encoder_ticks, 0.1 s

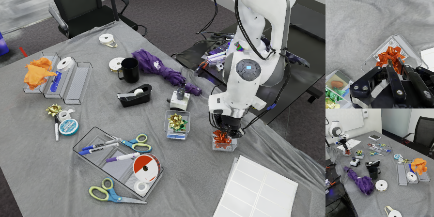R joints 17 20 13 -143 -12 161 39, 391 246 62, -2 0 -100, 0 100 0, 17. Camera 898 481 852, -40 -48 -78, -77 64 0
2238,2271,2195,424,1907,3876,2496,17

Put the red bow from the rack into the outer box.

2262,2280,2171,415,1881,3906,2528,0
